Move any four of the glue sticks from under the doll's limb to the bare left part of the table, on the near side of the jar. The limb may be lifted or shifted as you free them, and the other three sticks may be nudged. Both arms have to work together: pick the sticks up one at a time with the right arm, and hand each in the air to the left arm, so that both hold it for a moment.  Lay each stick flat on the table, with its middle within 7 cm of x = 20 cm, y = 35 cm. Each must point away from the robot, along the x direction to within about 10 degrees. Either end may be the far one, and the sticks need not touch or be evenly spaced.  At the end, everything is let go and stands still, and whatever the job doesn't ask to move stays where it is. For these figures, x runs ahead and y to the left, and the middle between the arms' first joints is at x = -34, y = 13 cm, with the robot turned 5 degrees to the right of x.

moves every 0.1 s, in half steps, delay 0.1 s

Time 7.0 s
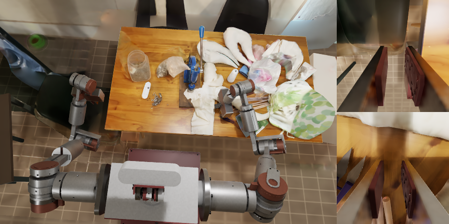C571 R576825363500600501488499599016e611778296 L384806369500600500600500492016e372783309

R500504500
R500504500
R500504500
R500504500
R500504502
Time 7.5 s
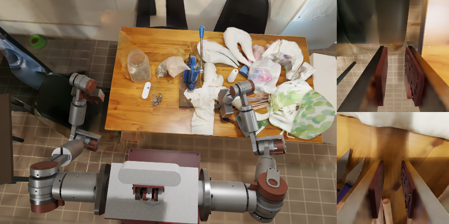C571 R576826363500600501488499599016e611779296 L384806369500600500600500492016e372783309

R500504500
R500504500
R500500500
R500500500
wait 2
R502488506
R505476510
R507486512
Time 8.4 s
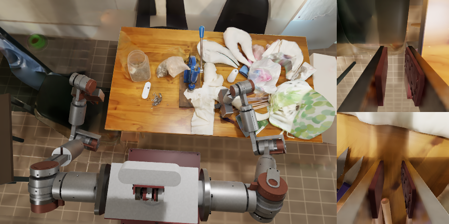C571 R577825364500600501488499599016e611778296 L384806369500600500600500492016e372783309

R507496510
R504500508
R502500508
R502500508
R504500506
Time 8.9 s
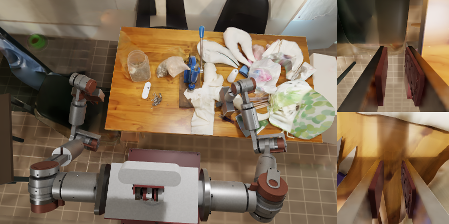C571 R578824366500600500488500599016e612777298 L384806369500600500600500492016e372783309

R502500504
R502500504
R502500506
R502500506
R502502504
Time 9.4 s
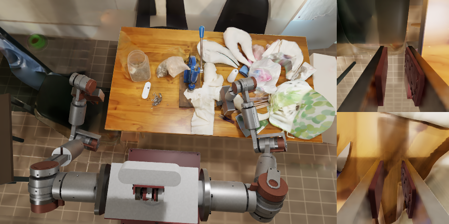C571 R579824367500600501488499599016e612776298 L384806369500600500600500492016e372783309

R502502504
R502500504
R502500504
R502500506
R502500506
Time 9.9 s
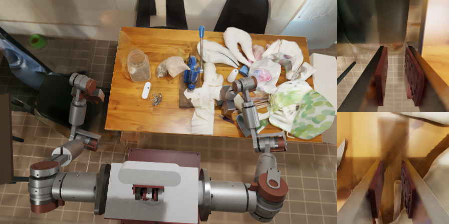C571 R580824368500600501488499599016e612776299 L384806369500600500600500492016e372783309

R502500504
R502500504
hold
hold
hold
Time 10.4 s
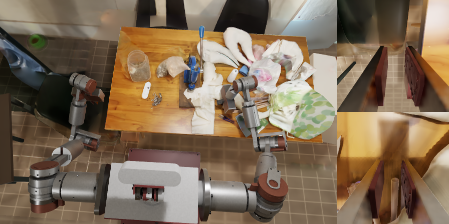C571 R580824369500600501488499599016e612775300 L384806369500600500600500492016e375783309

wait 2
L526494502502498496500e510500501
L591482509509496481500e538502504
L663462508514494467500e570502504
L706438500513494457500e591498507
L710420487509494453500e592494504
L675420477506496460500e580492503
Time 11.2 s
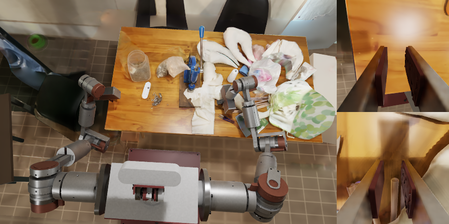C571 R580824369500600501488499599016e612775300 L420796369525596509597475497016e387783310

L611444479504500474500e552494499
L542478491501500490500e520498499
L508496498
hold
hold
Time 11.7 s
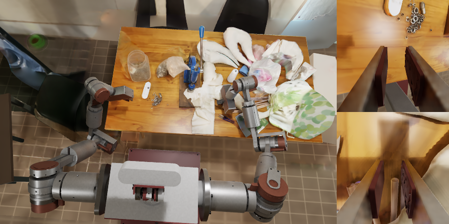C571 R580824369500600501488499599016e612775300 L440786366540591512592460497016e397782310

hold
L508504502e502502496
L530516504500498498500e505506490
L560534506502496496500e511512481
L588548505502496496500e518518471
L610560499502496496500e526520466
L632570490506498494500e530522458
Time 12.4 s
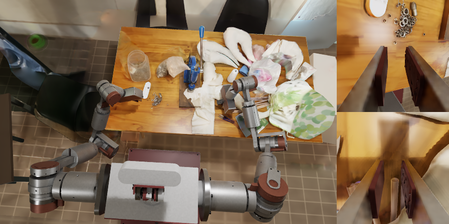C571 R580824369500600501488499599016e612775300 L456794368542590515591458500016e400785305

L649574477508498492500e531524452
L656572464509500489500e533522450
L663568448511504489500e537520448
L666556434513506485500e537516448
L658544422511508483500e535514448
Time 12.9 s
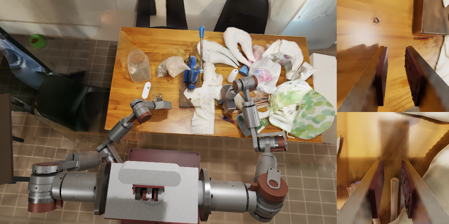C571 R580824369500600501488499599016e612775300 L497813359550583523586449496016e409790293

L645532413511510483500e533510452
L631520412511512483500e529508454
L607508419509510485500e524506462
L578502437507508488500e516504473
L544500461504506492500e509502483
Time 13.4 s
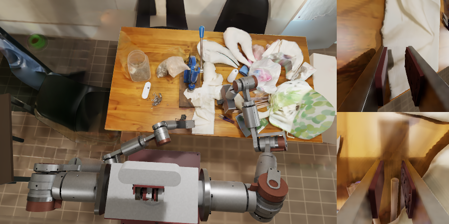C571 R580824369500600501488499599016e612775300 L532819338564572525577438483016e416793282

L515500485e504500494
L504500498
L500500500
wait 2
R500504502 L504506500
R500506502 L506512500
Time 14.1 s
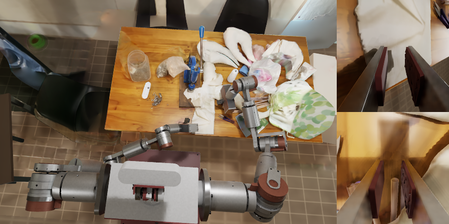C571 R580824369500600501488499599016e612775300 L536819335566571525575436481016e417793280

R500506502 L504514500
R500506502 L504512500500498502500
R500506502498502500500 L504508500
R504504502 L502506498
R506500502 L500504500
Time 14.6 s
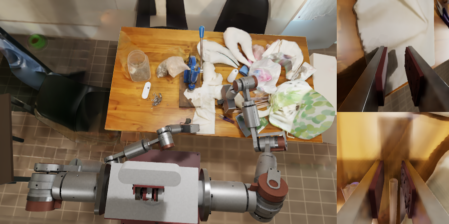C571 R581826370500600500489500599016e612775300 L538821335566570525575436482016e419793279

R508500500 L500504500
R508500500
R506500502 L498504498
R506500502 L498504498
R506502500 L498504500
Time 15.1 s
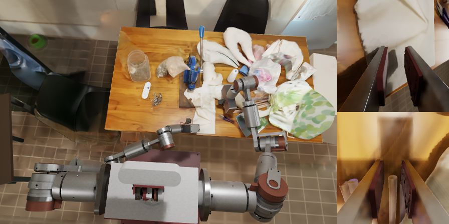C571 R582826370500600500489500599016e612775300 L538821335566570526575436482015e419793279

R506500500 L498504500
R504500500 L498504500
R504500500 L498504498
L498504498
R504502500 L498504500
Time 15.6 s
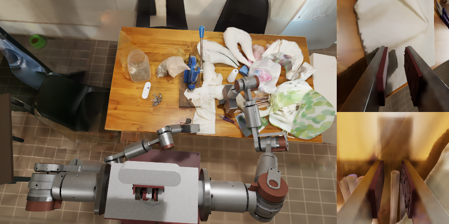C571 R584826370500600500489500599016e613775299 L538821335567570526575436481015e418793279

R504502502
R504502500
R504502500 L498504498
R504502500
R504502502
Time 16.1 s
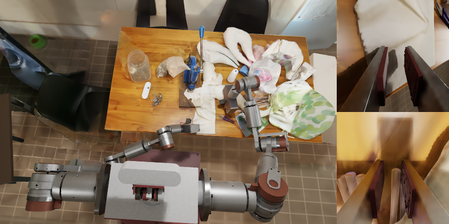C571 R584826370500600500488500599016e613775299 L538821335567570526574436481015e418793279

hold
hold
L498504498
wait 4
L498504500
hold
R502500500500500500484 L498504498
R502500500500500500484
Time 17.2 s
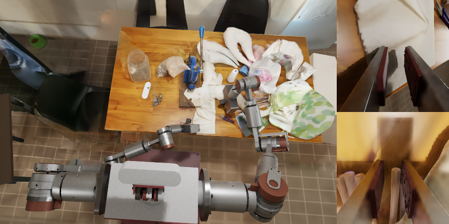C571 R585826370500600500488500599011e614775299 L538821335567570526574436481015e418793279

R500498500502500500493
R500500500500500500494
R500500500500500500494
hold
hold
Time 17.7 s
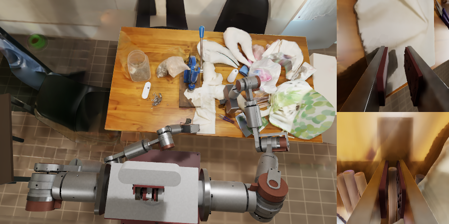C571 R585826370500600500488500599007e614775299 L538821335567570526574436481015e418793279

L498504500
hold
R490494497
R480490493500500504494 L498504498
R474488494498500506494 L498504498
R484492495
R484492495500500504494 L498504498
R478488495
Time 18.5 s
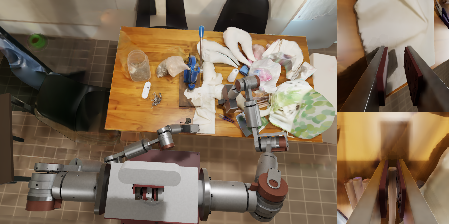C571 R582824369498600500489500599007e613775299 L538821335567570526574436482015e418793279

R474488494500500504494
R482492497
R482492495500500504494
R478488493500500506494 L498504500
R474488494498500506494
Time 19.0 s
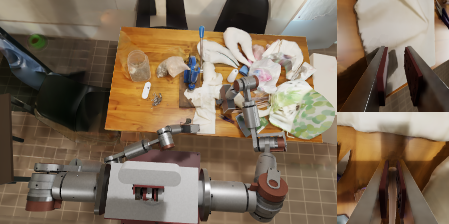C571 R576822368494600500489499599007e611776299 L538821335567570526574436482015e418793279

R482492497
R482496497 L498504498
R476498495500500502494 L498504498
R472498494 L498504498
R470498494
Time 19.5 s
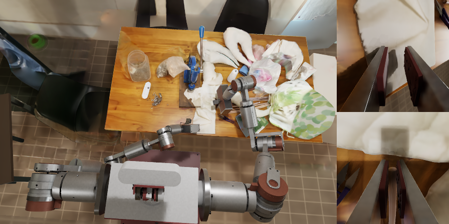C571 R571820367492600499490500599007e608776300 L538821335567570526574436482015e418793279

R474500494500500502494
R474500494 L498504500
R472498496500500504494 L498504498
R472498494 L498504498
R472500494 L498504500
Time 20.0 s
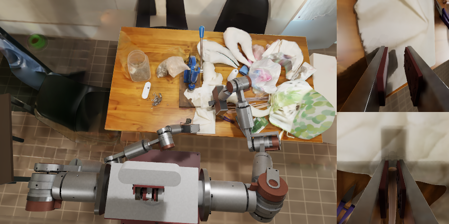C571 R563820365490599499490500599007e604778300 L538821335567570526574436482015e418793279

R476500495 L498504500
R476496495500498502493 L498504498
R474496494 L498504498
R472496494500498502493 L498504500
R472496494
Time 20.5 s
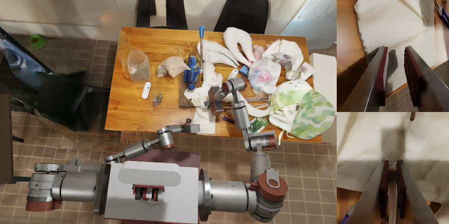C571 R556819364488599500489499599007e601778301 L538821335567570526574436482015e418793279

R476496495500498502493 L498502498
R476496495
R474496494500498502493 L498504498
R472496494 L498504500
R472496494500498502493 L498504500
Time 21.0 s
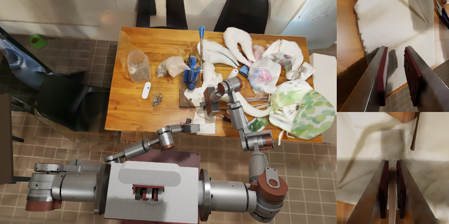C571 R549818362486599499487499599007e597779301 L538821335567570526574436482015e419793279

R476498495 L498504498
R478498495498498502494 L498504498
R474496494 L498504500
R472496494
R472496494500498502494 L498502498
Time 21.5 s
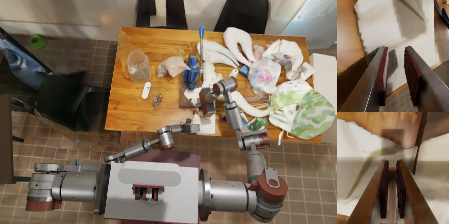C571 R542817361485599498486500599007e593779302 L538821335567570526574436482015e419793279

R476496495 L498504498
R464482496500504508494 L498504498
R448468497499508514494 L498504500
R444464497499508516494 L498504500
R442464500499508516494 L498504498
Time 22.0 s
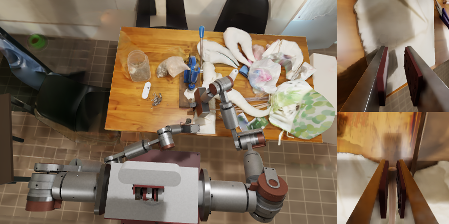C571 R532813360478598499489499599007e587779303 L538821335567570526574436482015e419793279

R454468499498504504494 L498504498
R464470498500500494494 L498504498
R480482501 L498504498
R494494500 L498504498
L496504498
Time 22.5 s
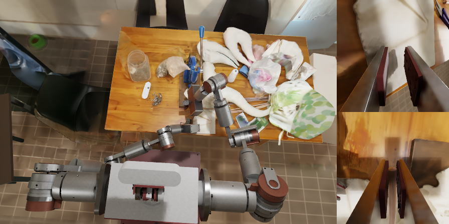C571 R522805359475597499491499600007e580777306 L538821335567570526574436482015e418793279

L498502500
hold
L498504498
L498504498
L498504498
L494490496
L490476495
L459454490496500506500
L429438486493500514500
L421432487491498517500
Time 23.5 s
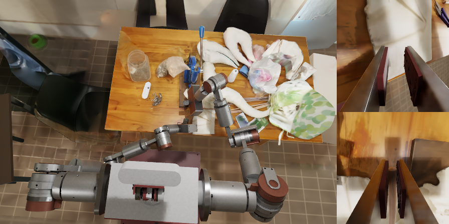C571 R522805359475597499491499600007e580777306 L531815333563574524578439483015e418793280

L423430487491498515500
L423432489491500515500
L421432493491498517500e503476554
L422430505491498519500e504466572
L423430517491500519500
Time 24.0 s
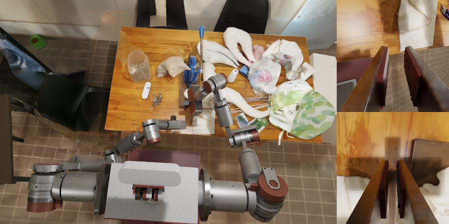C571 R522805359475597499491499600007e580777306 L507796330548586516588453490015e419786293

L426432533487498523510
L434432540486500527510e505416618
L439428552488500529510e494400629
L446428561488500527508
L450426565487500525510
